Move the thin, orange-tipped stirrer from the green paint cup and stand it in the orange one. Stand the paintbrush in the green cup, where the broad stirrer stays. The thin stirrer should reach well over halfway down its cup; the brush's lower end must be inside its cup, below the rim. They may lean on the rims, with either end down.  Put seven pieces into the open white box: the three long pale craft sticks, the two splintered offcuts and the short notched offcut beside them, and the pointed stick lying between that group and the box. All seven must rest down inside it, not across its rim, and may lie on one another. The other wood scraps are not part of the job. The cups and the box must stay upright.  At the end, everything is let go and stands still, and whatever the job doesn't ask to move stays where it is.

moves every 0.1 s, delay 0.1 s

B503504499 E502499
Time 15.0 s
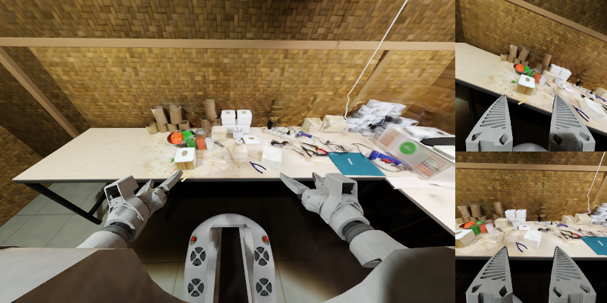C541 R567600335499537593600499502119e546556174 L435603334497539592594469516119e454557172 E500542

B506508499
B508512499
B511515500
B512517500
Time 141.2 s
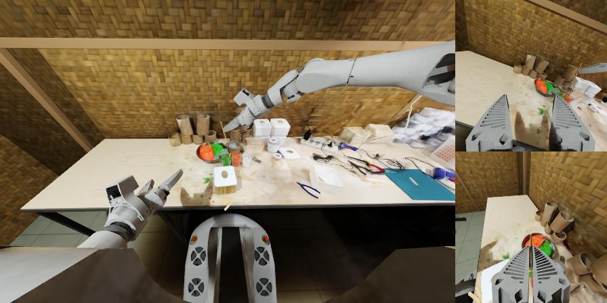C542 R494590395432567530537497593004e607520307 L439604331498539592594469516119e458558170 E500542

R491541507496505503500e491533505
R496547502e494536501
R501556498
R501553498
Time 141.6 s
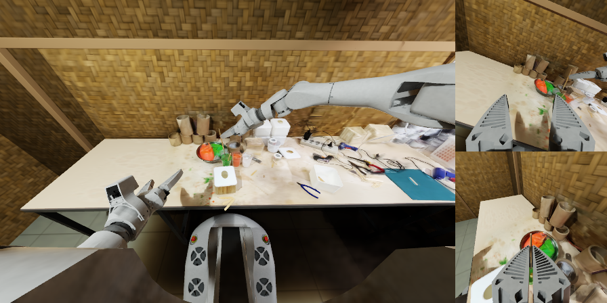C542 R491604397432566531542501591004e604529309 L439604331498539592594469516119e458558170 E500542

R500544499
R500538499
R500526499
R500519499e497515498
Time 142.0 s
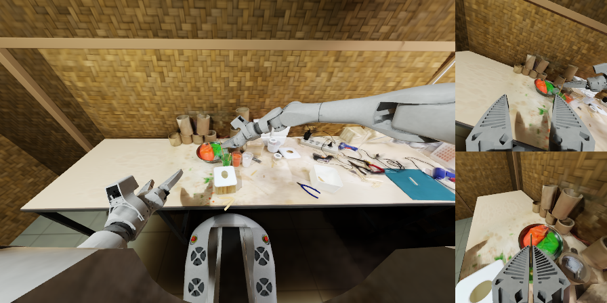C542 R492619397431566530542501591004e603537309 L439604331498539592594469516119e458558170 E500542

R500510501e498510499
R501507499
R501504499
R501503499
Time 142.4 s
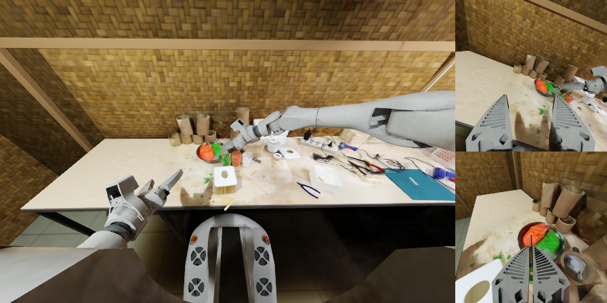C542 R491622397431566531542501591004e602540308 L439604331498539592594469516119e458558170 E500542

R501503500
R501504500
R501503500
hold
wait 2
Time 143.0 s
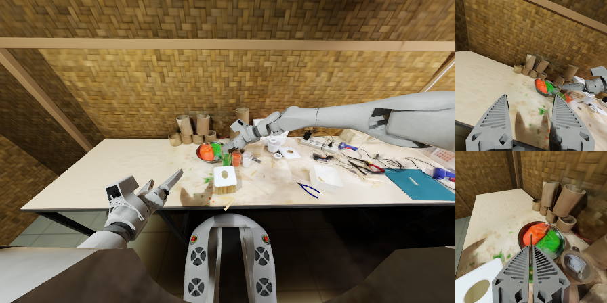C542 R491622397432566531542501591004e602540308 L439604331498539592594469516119e458558170 E500542

hold
R500500500500500500520
R500500500500500500520
R500500500500500500513
hold
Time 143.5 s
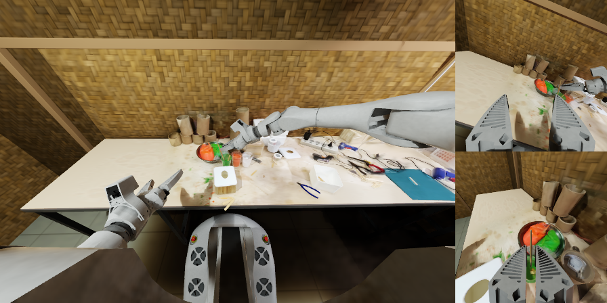C542 R491622397432566531542501591022e602540308 L439604331498539592594469516119e458558170 E500542

hold
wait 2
R504497500
R507493498
R515483495500500500526
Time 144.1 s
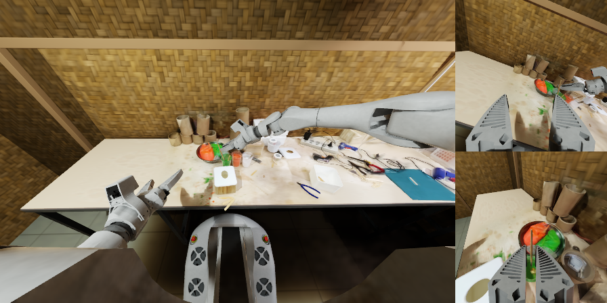C542 R493622396432566531541501591023e604539307 L439604331498539592594469516119e458558170 E500542

R521475492500500500526
R527469490500501500515
R530467488
R526471490
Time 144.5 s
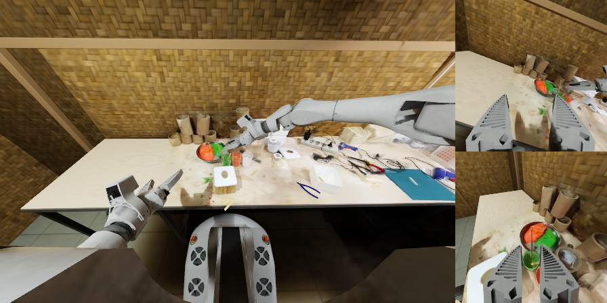C542 R500612392432567531541500591048e610535303 L439604331498539592594469516119e458558170 E500542

R522475493
R514484494e511498489
R509489496e507501492
R505498497
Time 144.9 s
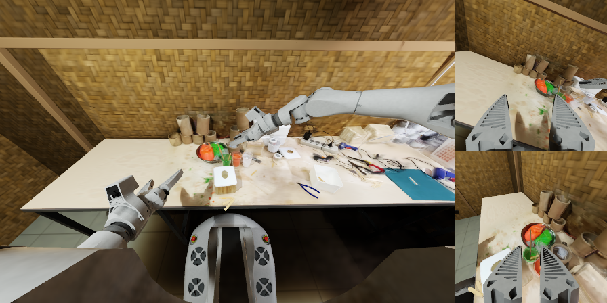C542 R507604390432566531542500591048e616531298 L439604331498539592594469516119e458558170 E500542

R502500499
hold
hold
hold
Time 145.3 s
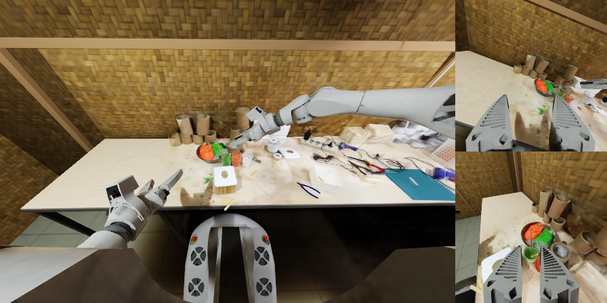C542 R508603389432567531542501591048e617531297 L439604331498539592594469516119e458558170 E500542

hold
hold
hold
hold
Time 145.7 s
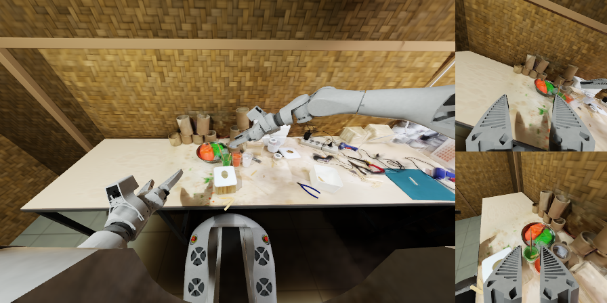C542 R508603389432566531542501591048e617531297 L439604331498539592594469516119e458558170 E500542

hold
hold
hold
hold
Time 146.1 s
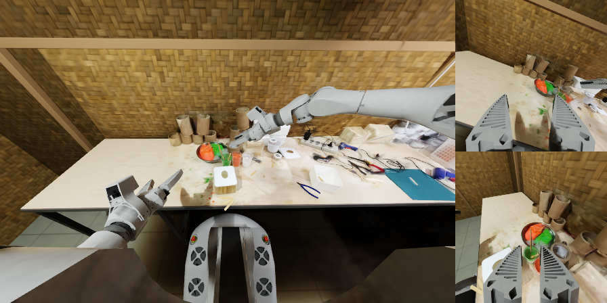C542 R508603389432566531542501591048e617531297 L439604331498539592594469516119e458558170 E500542

hold
hold
hold
hold
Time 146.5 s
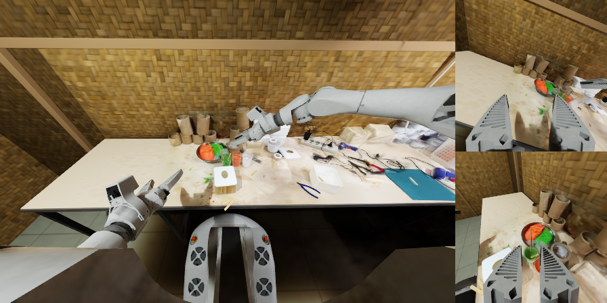C542 R508603389432566531542501591048e617531297 L439604331498539592594469516119e458558170 E500542

done
